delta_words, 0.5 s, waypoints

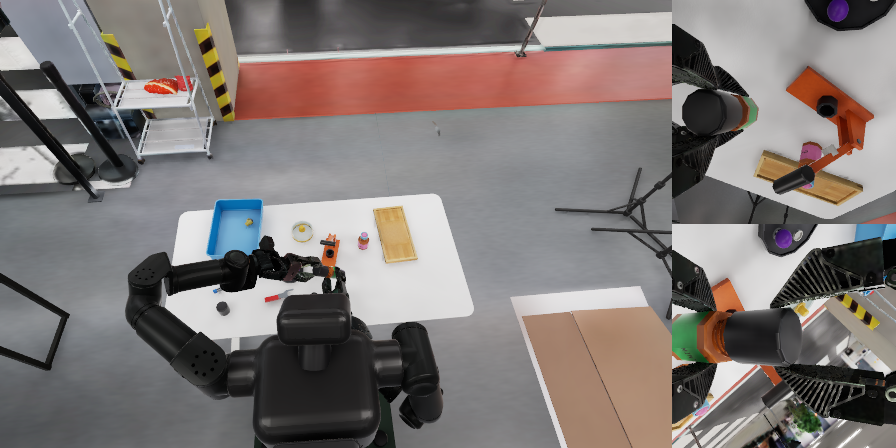R -8 1305 624, -11 29 95, 65 -70 29, 44. L -59 1248 601, 67 70 24, 57 -70 43, 42. Camera 1405, 0 84 54, 100 -1 0

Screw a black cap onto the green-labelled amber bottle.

R tipaway 0 close 44 L right 8 down 10 away 4 tipaway 13 cw 13 tipleft 4 close 42
